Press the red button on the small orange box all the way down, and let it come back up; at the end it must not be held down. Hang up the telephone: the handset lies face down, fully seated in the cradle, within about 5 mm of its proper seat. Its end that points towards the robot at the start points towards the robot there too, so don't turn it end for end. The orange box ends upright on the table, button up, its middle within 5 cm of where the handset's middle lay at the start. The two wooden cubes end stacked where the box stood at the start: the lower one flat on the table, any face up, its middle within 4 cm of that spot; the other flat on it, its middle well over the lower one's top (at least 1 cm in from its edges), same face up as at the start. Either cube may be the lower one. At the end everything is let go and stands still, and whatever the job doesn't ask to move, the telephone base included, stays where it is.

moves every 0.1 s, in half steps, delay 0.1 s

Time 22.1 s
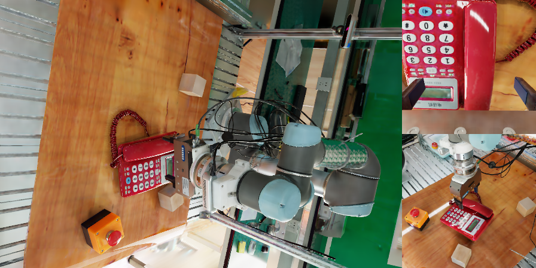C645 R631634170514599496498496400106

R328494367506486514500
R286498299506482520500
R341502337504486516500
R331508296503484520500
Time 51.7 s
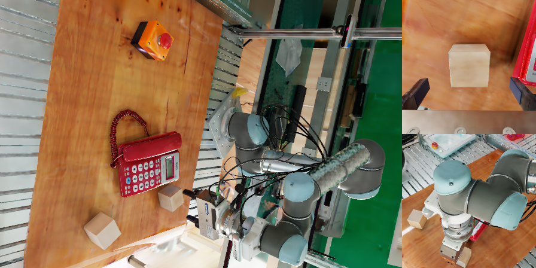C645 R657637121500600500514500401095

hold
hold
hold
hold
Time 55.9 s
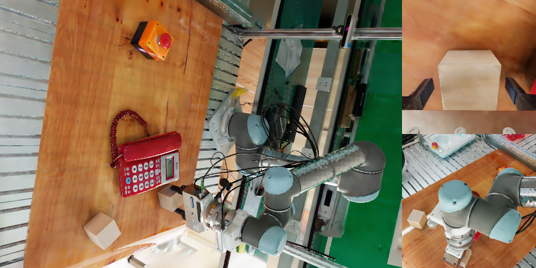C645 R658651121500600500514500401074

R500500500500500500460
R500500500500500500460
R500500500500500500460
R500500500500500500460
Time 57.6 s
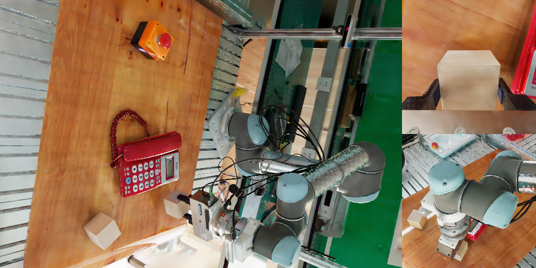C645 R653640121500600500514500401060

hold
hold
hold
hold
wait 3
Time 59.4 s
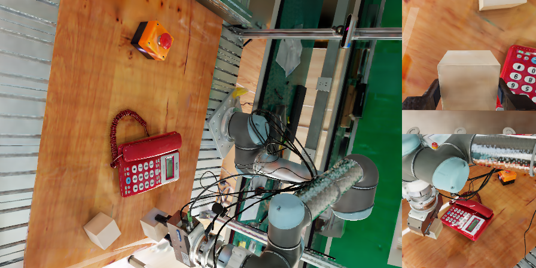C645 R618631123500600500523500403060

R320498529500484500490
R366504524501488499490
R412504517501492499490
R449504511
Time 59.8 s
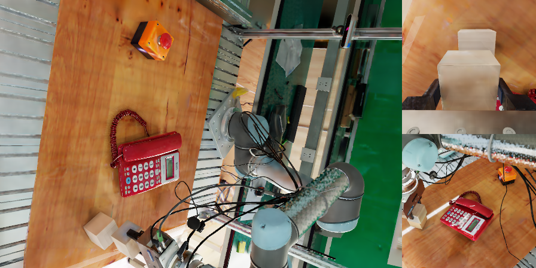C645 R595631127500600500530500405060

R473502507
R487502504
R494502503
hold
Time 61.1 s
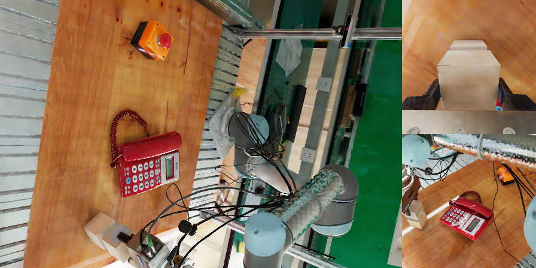C645 R591631128500600500531500405060

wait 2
R499512499
R499524499
R500528500
R501532501
R501530501
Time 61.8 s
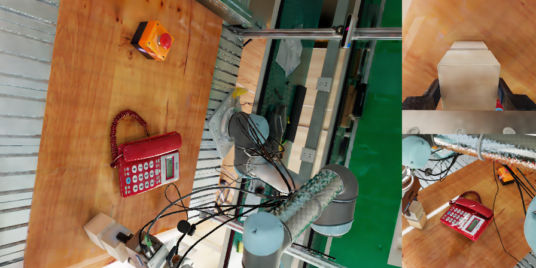C645 R590632128500600500531500405060

R501524501
R501520501
R501514501500500500520
R501512501500500500520
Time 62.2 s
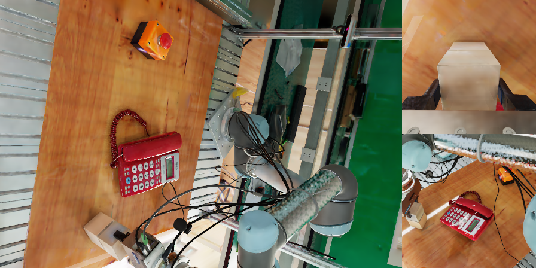C645 R590635128500600500531500405060

R501508501500500500518
R501506501
hold
hold
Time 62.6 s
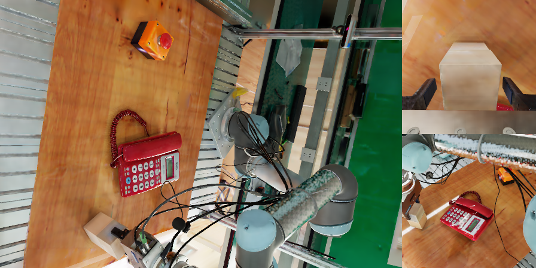C645 R591636128500600500531500405078

hold
R500480500
R500462500
R500426500
R499394499
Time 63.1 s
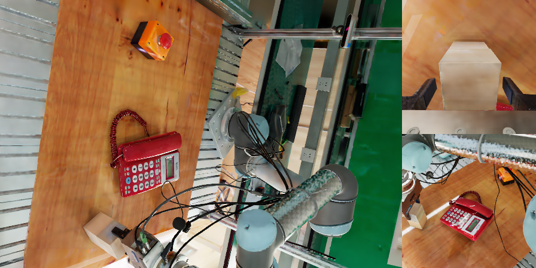C645 R591635128500600500531500405078

R499392499
R499396499
R500424500
R500450500
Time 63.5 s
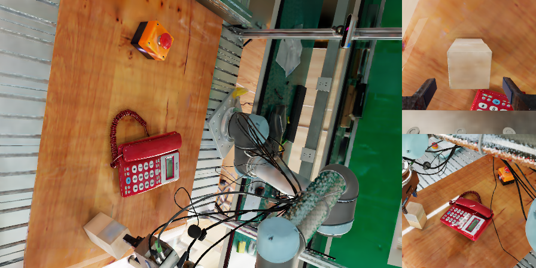C645 R591623128500600500531500405078

R500470500
R500484500
R500490500
R500494500
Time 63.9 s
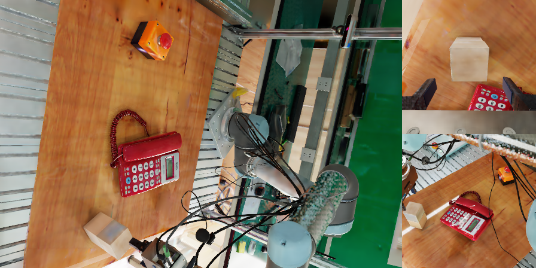C645 R591619128500600500531500405078

hold
hold
hold
hold
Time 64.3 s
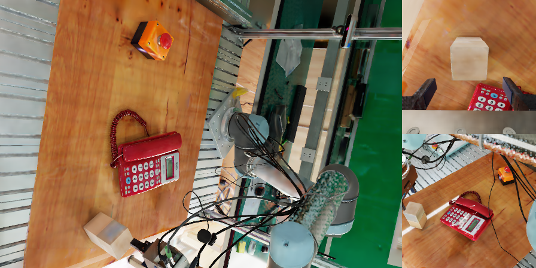C645 R591618128500600500531500405078

hold
hold
hold
hold
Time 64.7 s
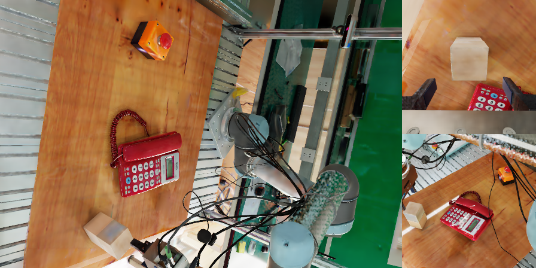C645 R590618128500600500531500405078

hold
hold
hold
hold
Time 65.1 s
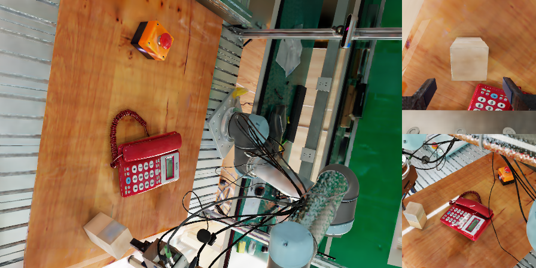C645 R591618128500600500531500405078

hold
hold
hold
hold
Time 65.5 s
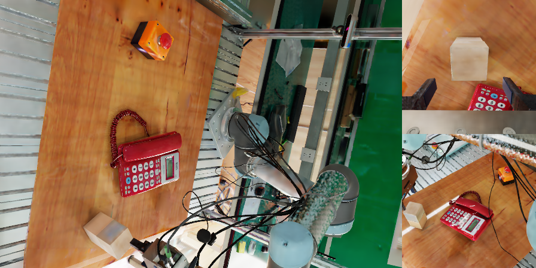C645 R591618128500600500531500405078

done
